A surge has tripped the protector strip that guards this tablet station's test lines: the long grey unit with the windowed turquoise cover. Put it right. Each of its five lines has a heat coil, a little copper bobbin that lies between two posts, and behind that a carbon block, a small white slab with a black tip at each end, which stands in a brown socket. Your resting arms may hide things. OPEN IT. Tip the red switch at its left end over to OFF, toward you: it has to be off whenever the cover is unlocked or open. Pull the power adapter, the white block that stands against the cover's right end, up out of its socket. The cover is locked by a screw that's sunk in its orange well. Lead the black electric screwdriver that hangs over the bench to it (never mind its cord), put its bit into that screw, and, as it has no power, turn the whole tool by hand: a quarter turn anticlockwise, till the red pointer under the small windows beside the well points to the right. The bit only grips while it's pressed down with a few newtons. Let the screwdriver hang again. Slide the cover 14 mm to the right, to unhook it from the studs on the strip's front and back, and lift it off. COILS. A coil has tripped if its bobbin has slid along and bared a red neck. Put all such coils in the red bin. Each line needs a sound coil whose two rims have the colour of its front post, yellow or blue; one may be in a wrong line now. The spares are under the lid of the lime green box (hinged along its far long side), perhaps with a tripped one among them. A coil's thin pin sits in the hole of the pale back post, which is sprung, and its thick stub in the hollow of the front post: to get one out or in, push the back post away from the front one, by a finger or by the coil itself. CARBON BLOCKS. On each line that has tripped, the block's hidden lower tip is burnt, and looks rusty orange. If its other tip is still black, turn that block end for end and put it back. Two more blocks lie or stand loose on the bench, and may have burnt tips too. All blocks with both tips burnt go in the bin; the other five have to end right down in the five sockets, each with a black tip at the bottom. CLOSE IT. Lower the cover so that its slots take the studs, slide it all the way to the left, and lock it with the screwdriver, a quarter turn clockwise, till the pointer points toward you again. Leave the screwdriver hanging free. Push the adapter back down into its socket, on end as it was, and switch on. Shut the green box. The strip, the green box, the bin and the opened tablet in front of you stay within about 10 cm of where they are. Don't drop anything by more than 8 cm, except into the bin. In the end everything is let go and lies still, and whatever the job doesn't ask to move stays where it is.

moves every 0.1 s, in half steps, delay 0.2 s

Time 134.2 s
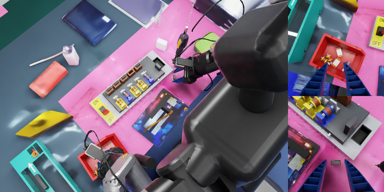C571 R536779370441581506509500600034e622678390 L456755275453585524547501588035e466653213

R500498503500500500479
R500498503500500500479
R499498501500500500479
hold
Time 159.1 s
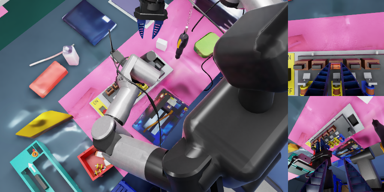C571 R503723389488592463599514503037e572657395 L476768367471590531574501568021e475692285

hold
hold
L501502499
L501502499
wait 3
R503496508493508502500 L501502499500502500514
R509492517487518502500 L501502499500502500510
R513492524484522502500 L504480496500500500508
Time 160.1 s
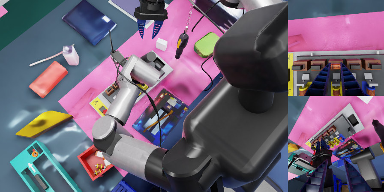C571 R503722389487592462599514502037e572657395 L476769367471590531574501567022e475693285

R513494521483522500500 L507456493
R513494521483522500500 L519450507506500500500
R515494522483522500500 L529456519510500501500
R509498514490514499500 L555476541514500502500
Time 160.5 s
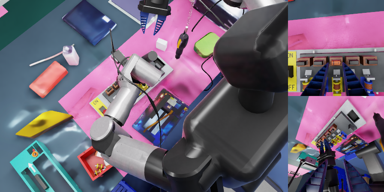C571 R505720393480587455598516487037e576658396 L477765366471590531574501567031e474692285

R504502504 L577494562518500504500
L577504556517502502500
L559504545514502502500
Re499490501 L529504522507500501500
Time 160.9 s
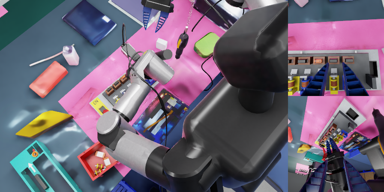C571 R506720396476584452597515478037e578658397 L488761375469586541573495568031e479693289

Re499490501 L511504505
R503502506
hold
hold
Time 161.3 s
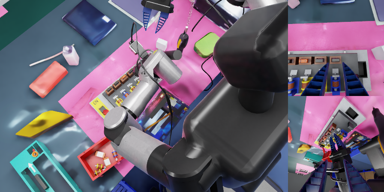C571 R507720395477584452596514478037e578657397 L494761379468584545574492567031e483695292

hold
hold
hold
hold
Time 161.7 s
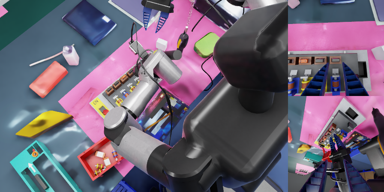C571 R507720395477584452597514478037e577657397 L494761379468584545574492567031e483695292

hold
L497512503
L497522506
L497524506
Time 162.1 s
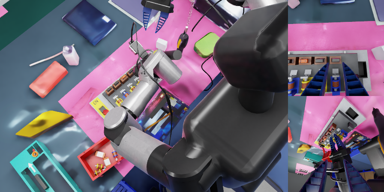C571 R507720395477584452597514478037e577657397 L494762379468584545574492567031e483695292

L500514503
L499510501
L500512503
L499514504e499492507
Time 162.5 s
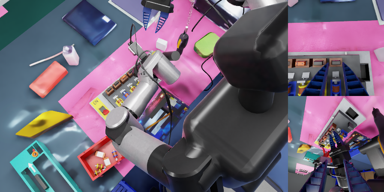C571 R507720395477584452597514478037e577657397 L493765380468584545573492567031e484696293

L500512503e497490509
L497508506
L496510504
L499506504
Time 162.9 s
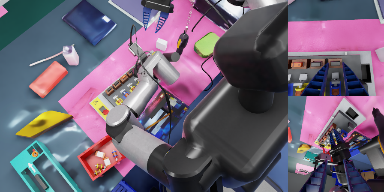C571 R507720395477584452597514478037e577657397 L493768381468584545574492567031e485695293

L501502501500500500470
L501500501500500500470
L500500500500500500480
L501500501500500500480
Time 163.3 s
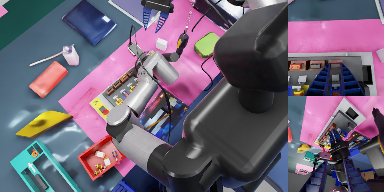C571 R507720395477584452597514478037e577657397 L492769381468584545574492567022e485695294

L501498501500500500480
L500498500
L501500499
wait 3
L500492500
L500486500
L501482501
L501480501
L499480501
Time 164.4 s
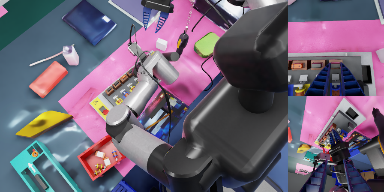C571 R507720395477584452597514478037e577657397 L492767381468584545573492567022e484695294

L499480501
L499480501
L500480503e489480509
L499480501e489480509
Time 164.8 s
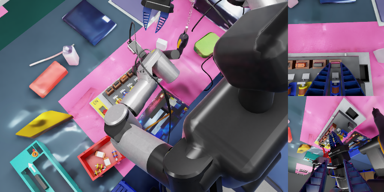C571 R507720395477584452597514478037e577657397 L492764381468584545573492567022e483693294

L499480501
L497488500
L499494501
hold
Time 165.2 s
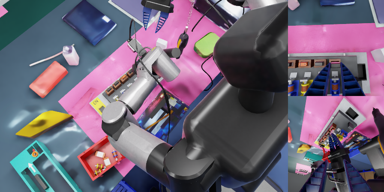C571 R507720395477584452597514478037e577657397 L493760381469584545574492567022e481691295

hold
L500482494511492488490
L501464487522482477490
L498468482530474462490
L500476483534470452490
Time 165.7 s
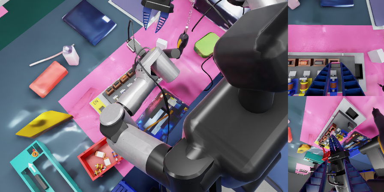C571 R507720395477584452597514478037e577657397 L493757381471583548570484570022e479691292

L494482483530466448490
L494482489525466447490
L493484493524468446490
L490486496522468444490
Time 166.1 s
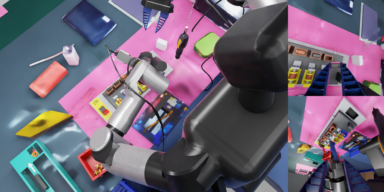C571 R507720395477584452597514478037e577657397 L493752378487578561542448575022e474697276

L489488495520468441490
L490486496517468442490
L487486496515470440490
L489486497514472439490e500504456
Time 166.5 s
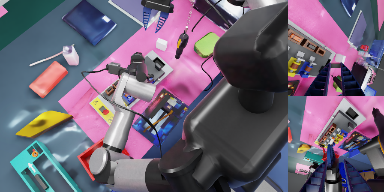C571 R507720395477584452597514478037e577657397 L492748378503570572498428570022e474701264

L484490493511472439490e496500460
L487488493511474439490
R487510490494508500500 L488488492510476437490
R473520480489516503500e503512500 L488488492508478436490
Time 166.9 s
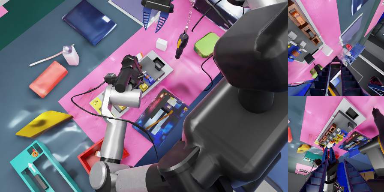C571 R507720395477584452597514478037e577657397 L491744378517557580453433558021e474703256

R468530473484520502500e503520497 L487488490507482435490
R475534477484520499500 L486488492505482433490
R472532474482520499500 L484488493502484433490
R470530474482520499500 L487486496502486433490
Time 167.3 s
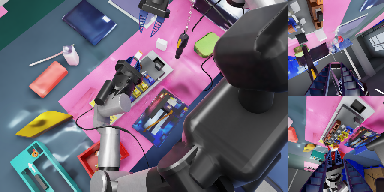C571 R501723392469580448593514466037e578660397 L491741376530541586420461546021e475704251

R481518482489512500500 L490494499500492462490
R494508492 L493502499500496489490
hold
hold
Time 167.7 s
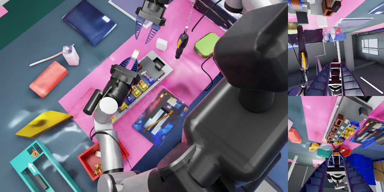C571 R496728389463575445589511456037e577664396 L489738376535529589408491539021e480707250

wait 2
R494510486508500494500
R487518476517500488500
R490512479513496493500
R493510487506498497500
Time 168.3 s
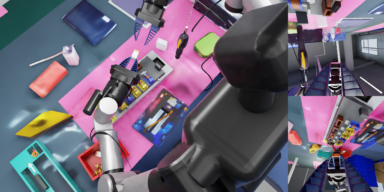C571 R495730387465578448589510455037e577664396 L489739376535529589408492539021e480708250

R493516490504500496500
R492516485
R494510492504498498500
R497510494
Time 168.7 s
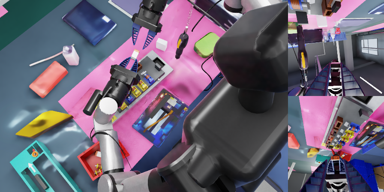C571 R494732384468581451590509456037e576664395 L489739376535529589408492539021e480708250

R497508494
R496508493
R497510494
R497512494
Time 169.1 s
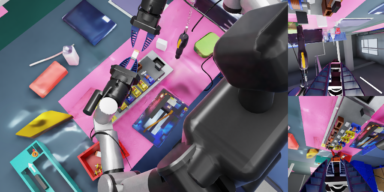C571 R493734383469582452590510457037e575664395 L489739376535529589408492539021e480708250

R498512496
R500508497
R501504499500500500462
R501504501500500500462
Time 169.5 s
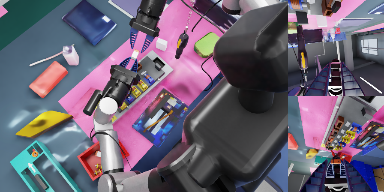C571 R492735382469582452590509457037e574665394 L489739376535529589408492539021e480708250

R501502501500500500477
R501502501500500500479
R501502501500500500479
R501502501500500500479
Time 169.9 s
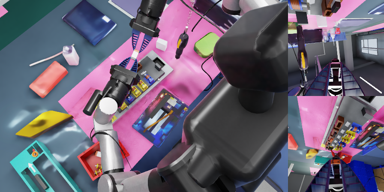C571 R492736382469582452590509457021e574665394 L489739376535529589408492539021e480708250

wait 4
L501500501500500500518
L501500501500500500518
L500500500500500500515
R498498496
R499498499
hold
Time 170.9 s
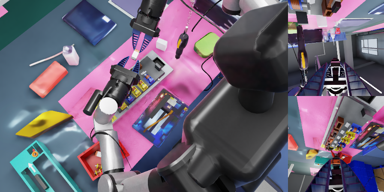C571 R492736382469582452590509457021e575665394 L489739376535529589408492539038e480708250

hold
L491492475
L482484452
L468484432499500504500
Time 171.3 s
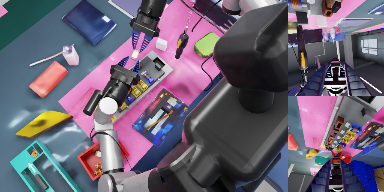C571 R492736382469582452590509457021e575665394 L489739376535529589408492539038e480708250

L465484423499502507500
R501506496523488508490 L447500411495506528500
R503514494546474516490 L432512403493510548500
R507512484554468515490 L422520399490514557500
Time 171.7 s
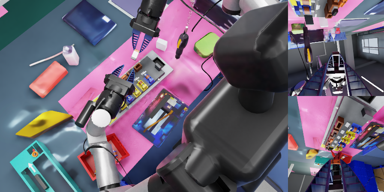C571 R492736382468583455590512459021e575665395 L482735361535531588410486540038e478703237

R508512483555468511490 L422522399487516557500
R507510481555466508490 L419522399487518557500e496460446
R507510484555466508490 L422522399489520555500e501464452
R505514486555464506490 L421524400487520554500
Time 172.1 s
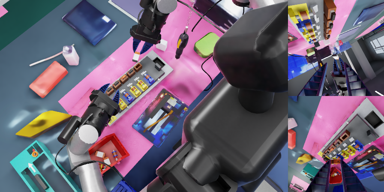C571 R493740381467593483594531488021e580659398 L467739341528550582427455552038e474693224

R508518486554464501490 L419524399485522554500
R505526486552464500490 L419522396483526553500
R505532489554464498490 L419522396482528551500
R504544493554464496490 L419520396480528550500
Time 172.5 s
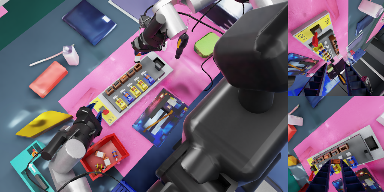C571 R493743380464592514591532526021e576656397 L451743321518566573460437566038e474685216

R498550496552462491490 L421518398480530547500
R496556502548466487490 L421518398477532544500e502478483
R492558509546468486490 L419518396476532546500e502482486
R495536506527482492490 L421518398476534543500
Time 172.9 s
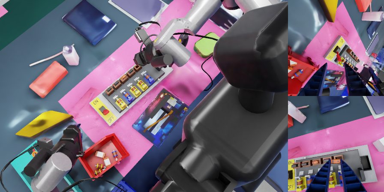C571 R493751381460583539581512558021e567660392 L435747300506579560501439580038e473677211

R501514499507494496490 L422520396473534540500
L421520398471536539500
L421520398473536538500
L424524397471536533500
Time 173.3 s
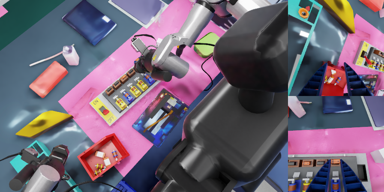C571 R492757382459578547574498567021e561664387 L420751282495588547535457583038e473673209

Re507512501 L425528399470536532500
Re507514501 L435526417474530528500
L447522434478524520500
L472512465488514510500
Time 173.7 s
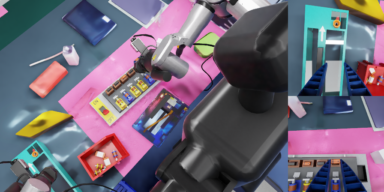C571 R492757381459578547574498568021e561665387 L403756259480593530568491573038e472671210

L491504492
hold
hold
hold
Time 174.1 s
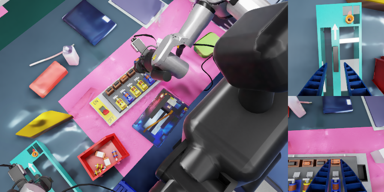C571 R492757381459579547574498567021e562666388 L398758253476594525574501567038e471672211

hold
hold
R501506499497502500490
R501510499494502497490
R503510497494500497490
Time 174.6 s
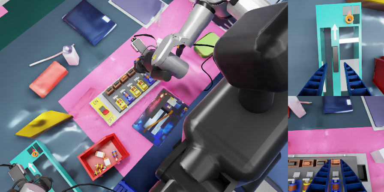C571 R492757382459578547574498567021e562666388 L398758253476594525574501567038e471672211

R501506499494500497490
R503510497493500496490
R500508497493500499490
R500508500
